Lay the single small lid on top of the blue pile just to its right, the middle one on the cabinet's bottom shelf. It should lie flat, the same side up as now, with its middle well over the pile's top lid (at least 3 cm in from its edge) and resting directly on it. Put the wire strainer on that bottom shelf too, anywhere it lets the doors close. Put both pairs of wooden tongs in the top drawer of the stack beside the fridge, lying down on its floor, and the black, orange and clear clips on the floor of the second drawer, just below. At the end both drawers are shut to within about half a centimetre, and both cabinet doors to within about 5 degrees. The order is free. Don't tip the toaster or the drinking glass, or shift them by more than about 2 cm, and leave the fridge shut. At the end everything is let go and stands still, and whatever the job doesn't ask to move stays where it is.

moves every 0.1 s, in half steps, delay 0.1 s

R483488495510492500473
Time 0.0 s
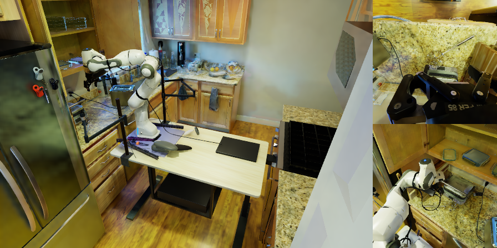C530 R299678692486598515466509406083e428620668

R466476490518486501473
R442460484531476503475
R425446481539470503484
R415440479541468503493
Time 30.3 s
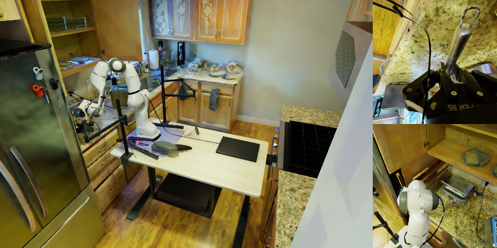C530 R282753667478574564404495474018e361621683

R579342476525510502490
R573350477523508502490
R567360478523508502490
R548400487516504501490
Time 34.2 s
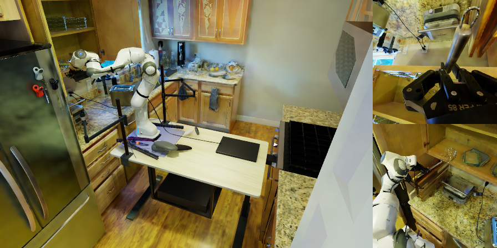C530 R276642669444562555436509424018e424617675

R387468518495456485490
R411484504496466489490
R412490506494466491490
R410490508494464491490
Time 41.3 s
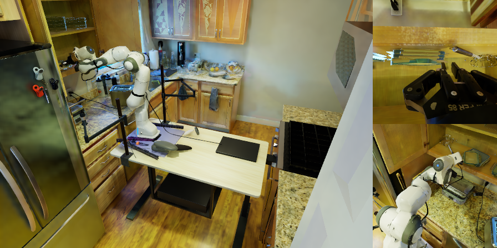C530 R234634720413542525470496405015e398613677

R572528538512536512500
R556528539512532510500
R526524532509520506500
R501516528507512505500
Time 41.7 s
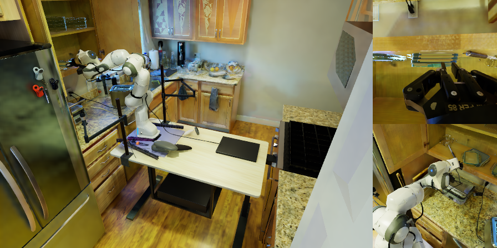C530 R242637727417537543454498411015e400615663

R485508521507506505500
R475504517505502503500
R466498514
R459494511
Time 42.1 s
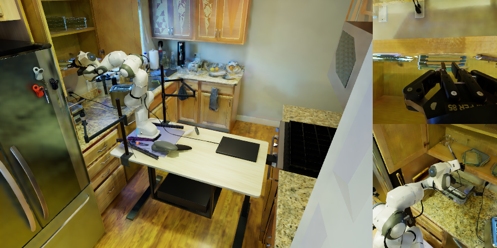C530 R242640731420536547449500414015e396616660

R455494512503496504500
R456496514501496506500
R455496512501496506500
R455496512501496506500
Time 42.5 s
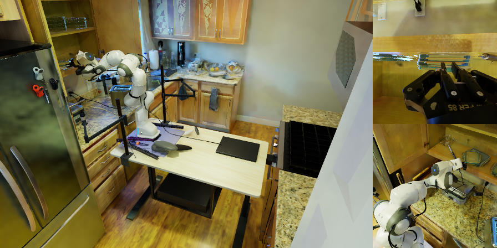C530 R238640735420536548449500414015e391616662

R457494510
R461494507
R464494504
R473494497
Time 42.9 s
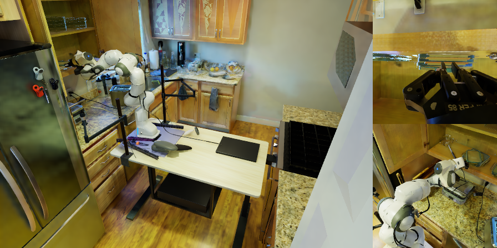C530 R233640738420536548449500414015e387615665

R475494496
R475494496
R475496496
R475496498
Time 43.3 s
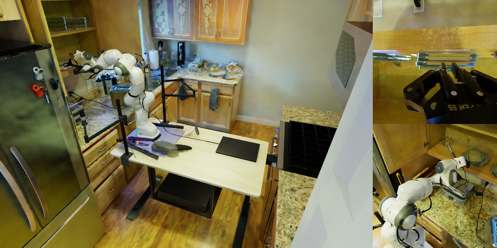C530 R231639740420536548449500414015e384615667

R479496496
R484496491
R488496488
R489498486
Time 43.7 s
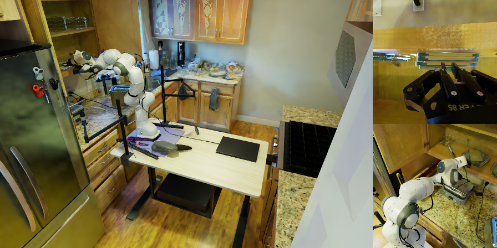C530 R229639741420536548449500414015e383615669

R491498485
R492498487
R494498489
R495498495
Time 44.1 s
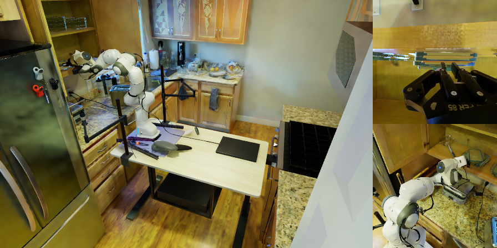C530 R228639740419535547450500414015e382615669

hold
hold
hold
hold
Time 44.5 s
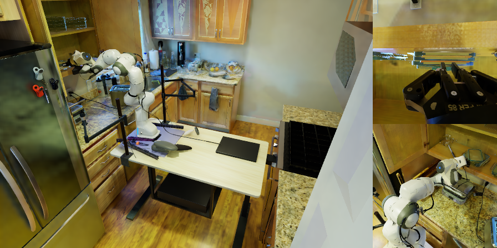C530 R228639739418534547450500413015e382615669

hold
R523494484
R545488467
R563484446500500500539
R577484433502500500539
R571490444504502499537
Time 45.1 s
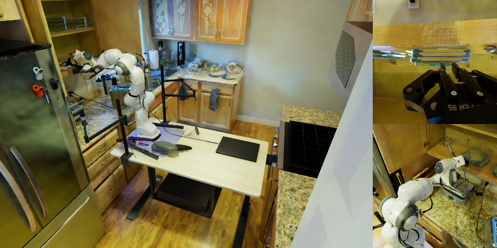C530 R230636735417533545452498412022e386615668

R570490439504502499528
R569490435506502499520
R570488424504502499511
R561492442
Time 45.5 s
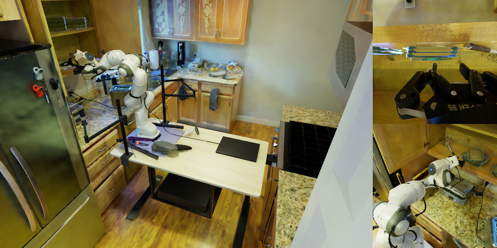C530 R236633724415530543454499411053e394616661

R564492440502504500500
R564490438502502500500
R568490429500502502500
R561494444
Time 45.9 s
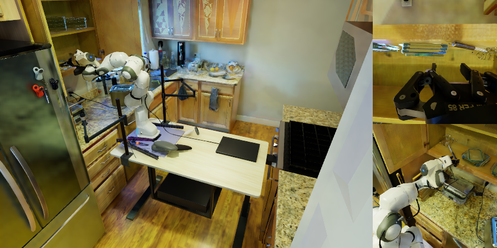C530 R241630713414528543456501410054e401618655

R565492442498502500500
R566490439498500500500
R569488431498498502500
R561492446
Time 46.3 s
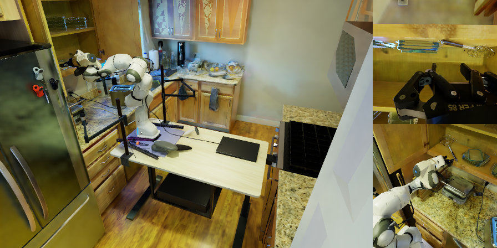C530 R246627703413526541458502409054e409621650

R563494446496500501500
R565494444496498501500
R569490433496496501500
R562494448
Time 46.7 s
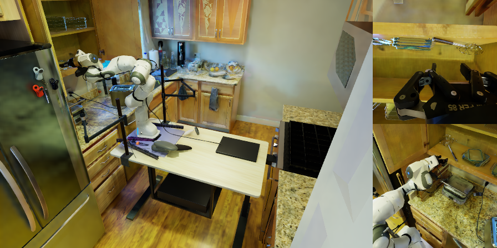C530 R251624692411524538461502408054e417624647

R563494446496498501500
R565492444496496501500
R568492435494494501500
R560496451494496501500
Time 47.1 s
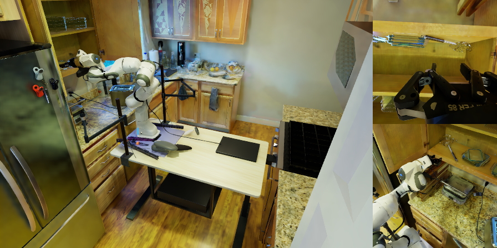C530 R257622682409522535465502406054e425627646

R562494450494496501500e569536498
R564494448494494501500
R566492437496494501500
R558498451498494498500
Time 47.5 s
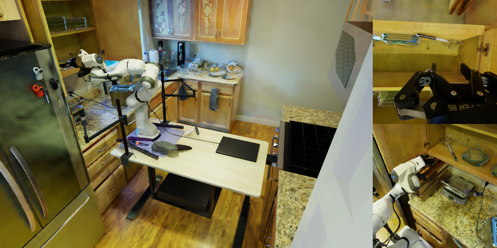C530 R263619671407520531469501405054e432630647

R560496449498494498500
R561496446498492498500
R564494438498492498500
R554498452498494498500
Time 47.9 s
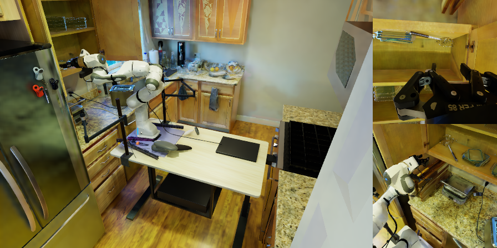C530 R269616661405519527473501404054e439634647

R558498449496492499500
R557496445496492499500
R562496436496490499500
R552500450495494497500
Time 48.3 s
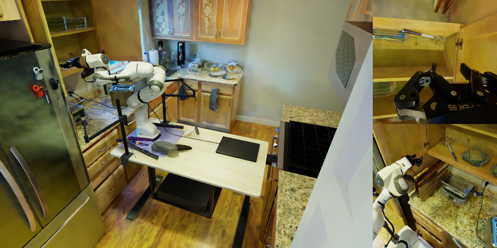C530 R275613651404517522478501402054e445637649

R555496445495494497500
R555494443496492499500
R559488432496490499500
R549492446496492499500
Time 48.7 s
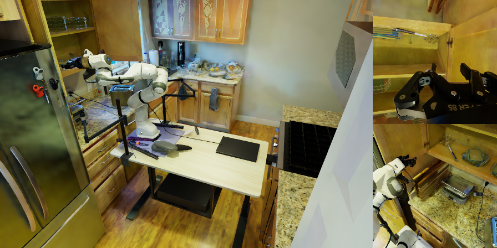C530 R281612641403516517483502401054e449640651

R551490444493492497500
R552490442493492497500
R557488431493490497500
R549492446493492497500
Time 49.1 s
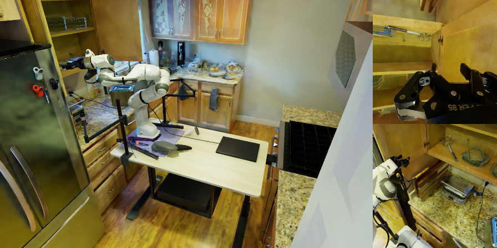C530 R287609631402515512488502401054e453643653

R551492444493492497500
R550492440495490497500
R555488431495490497500
R547492445495492497500
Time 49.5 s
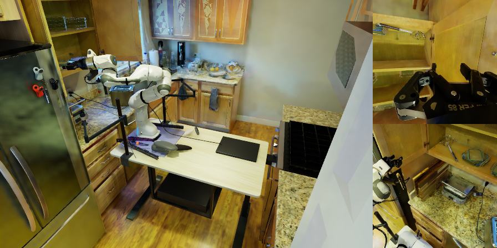C530 R292608622401514508493502400054e455644655

R547490443493492497500
R546492441493490497500
R546492439493490497500
R543492444495492495500
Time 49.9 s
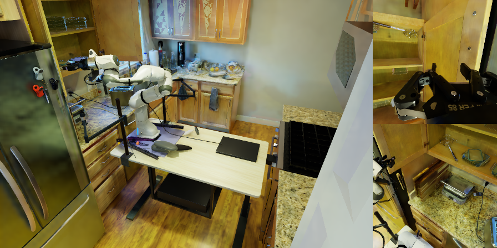C530 R299605610401512502499502400054e457646656

R539494454495494495500
R532494464495494495500
R527496471495496495500
R524498477495496495500
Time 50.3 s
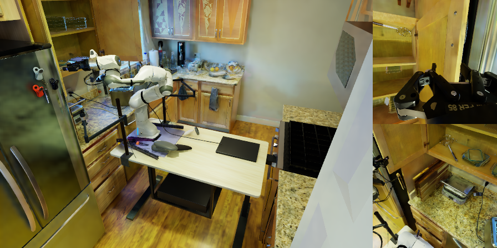C530 R303604602401512498503503400054e458646656

R521498482493496495500
R520500486493498495500
R518500489495498493500
R518500489495498493500
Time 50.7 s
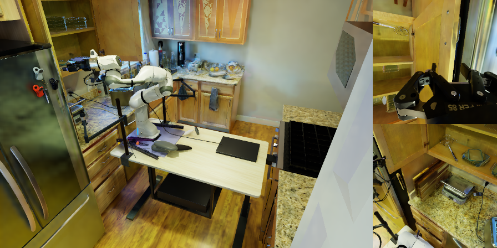C530 R304603599401511496504503400054e458646656

R518500487495498493500
R515500491495498493500
R514502498495498493500
R511504502495498493500
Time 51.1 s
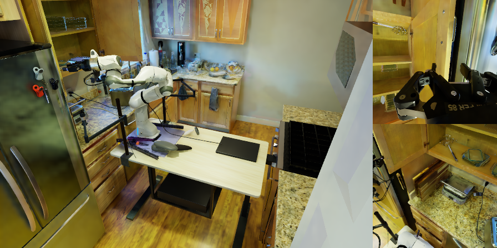C530 R306603596401511496505503400054e458647656

R509504504495498493500
R509504504495498493500
R509504504495498493500e505504503
R509502504495498495500e505504503
